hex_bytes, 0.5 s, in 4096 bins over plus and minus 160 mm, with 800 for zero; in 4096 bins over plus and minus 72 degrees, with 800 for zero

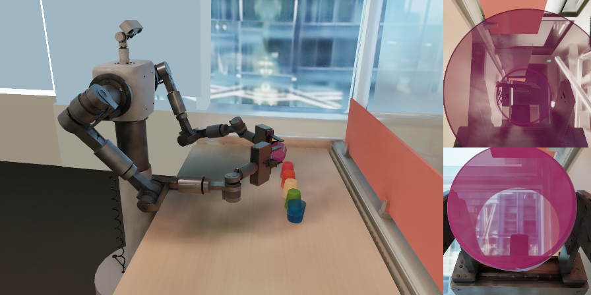R 246 557 1428, 66 0 75, 0 100 0, 62. L 264 560 1485, 48 0 -88, 1 -100 1, 94. Camera 808, 0 34 94, 100 0 0

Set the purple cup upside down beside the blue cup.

8B27CF7037E47FD7F488B8A681E70F81E801813000
